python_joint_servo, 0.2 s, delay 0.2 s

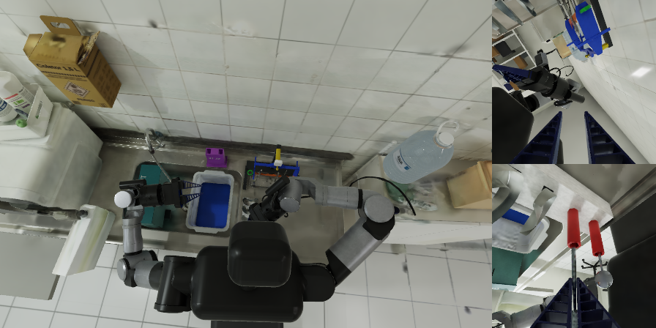R joints -103 -71 84 -130 -131 49 35, 175 0 290, -30 48 -82, -85 -53 0, 8. L joints -7 45 22 -100 137 88 7, 311 192 380, 16 -99 0, 89 14 44, 29. Camera 53 12 1326, 37 0 -93, 2 -100 1
right.servo_j([-1.799, -1.237, 1.474, -2.268, -2.286, 0.852, 0.604])
right.gripper.move(0.008)
left.servo_j([-0.130, 0.782, 0.386, -1.737, 2.383, 1.539, 0.122])
left.gripper.move(0.029)

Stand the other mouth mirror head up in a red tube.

right.servo_j([-1.783, -1.228, 1.490, -2.271, -2.265, 0.835, 0.599])
right.gripper.move(0.000)
left.gripper.move(0.030)
